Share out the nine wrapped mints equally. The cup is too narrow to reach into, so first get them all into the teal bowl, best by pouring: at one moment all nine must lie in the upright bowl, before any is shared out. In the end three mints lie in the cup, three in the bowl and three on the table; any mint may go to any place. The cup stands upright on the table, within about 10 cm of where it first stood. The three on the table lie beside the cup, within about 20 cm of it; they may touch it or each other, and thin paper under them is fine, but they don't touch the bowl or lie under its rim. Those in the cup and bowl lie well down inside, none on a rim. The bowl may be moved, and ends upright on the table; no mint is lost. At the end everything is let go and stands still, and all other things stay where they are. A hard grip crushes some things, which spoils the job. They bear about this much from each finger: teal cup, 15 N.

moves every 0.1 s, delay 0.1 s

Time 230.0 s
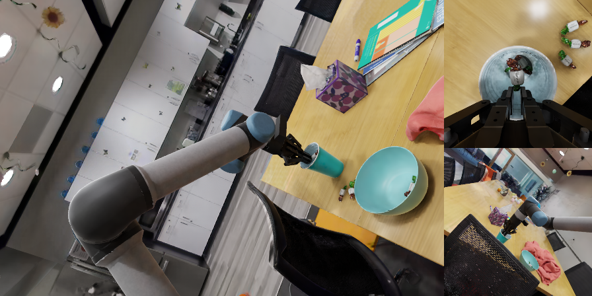C512 R429619449500600500461500408010

R500500499500500500514
R501500500500500500508
R501499500500500500508
hold
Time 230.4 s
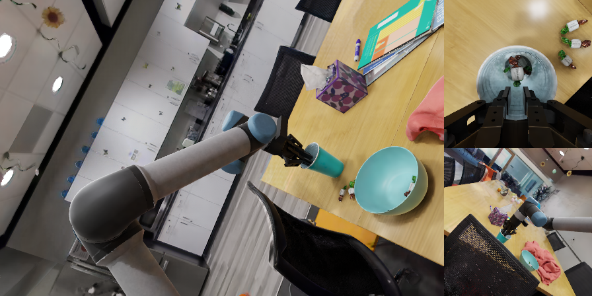C512 R429620449500600500461500408018

hold
hold
hold
hold
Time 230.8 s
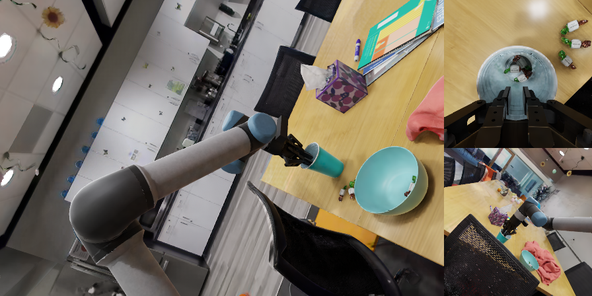C512 R429620449500600500461500408017

hold
hold
R500494501
R500488501
R500483501
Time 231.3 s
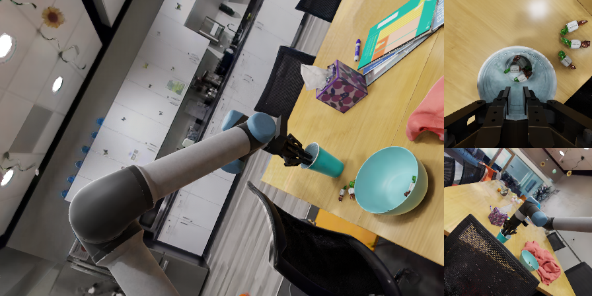C512 R429619449500600500461500408017

R500488500
R500488500500500500540
R500487500500500500540
R500483501500500500540
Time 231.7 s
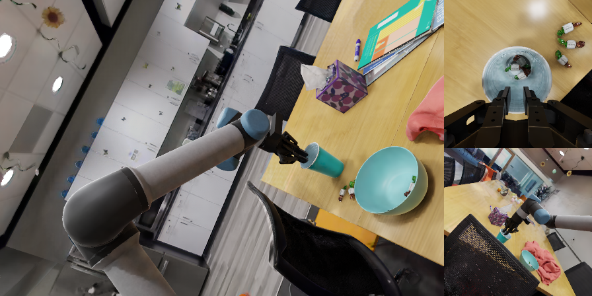C512 R429614449500600500461500408025

R500484501500500500540
R500483501500500500540
R500483501500500500532
R500484501500500500521
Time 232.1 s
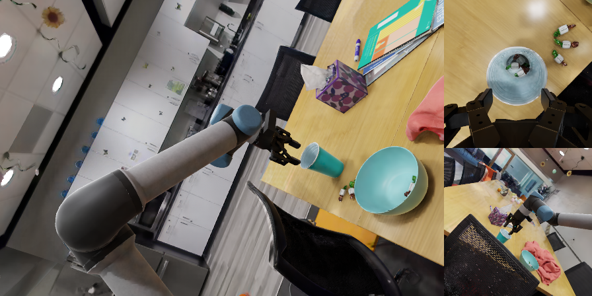C512 R429608449500600499461499408070

R500490501500500500509
R500495501
hold
hold
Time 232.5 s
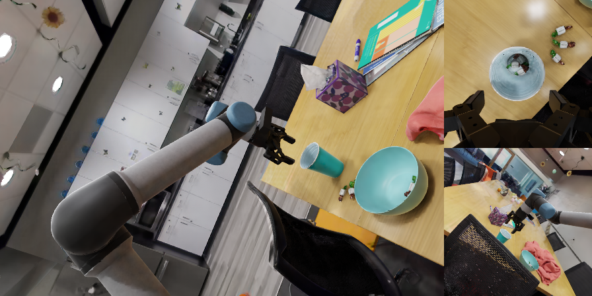C512 R429605449500600499461499408085

hold
hold
hold
hold
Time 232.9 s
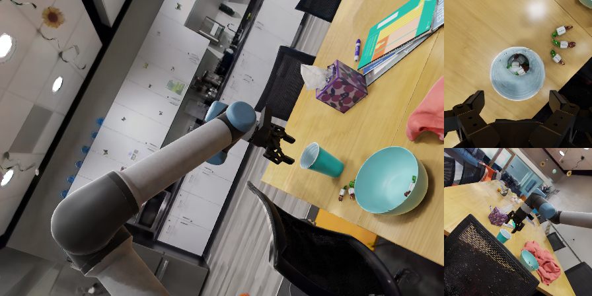C512 R429605449500600499461499408085

hold
hold
hold
hold
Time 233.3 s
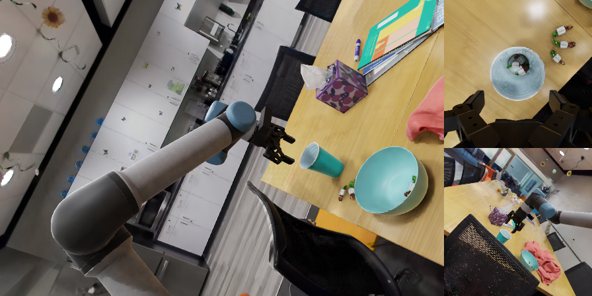C512 R429605449500600499461499408085

hold
hold
hold
hold
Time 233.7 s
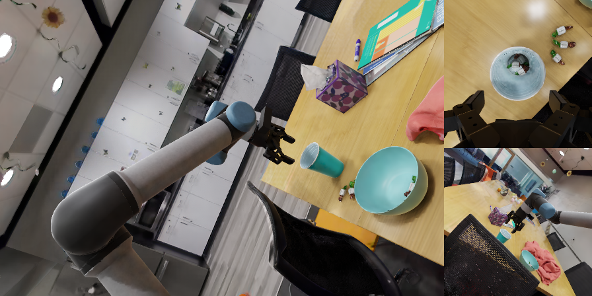C512 R429605449500600499461499408085

done
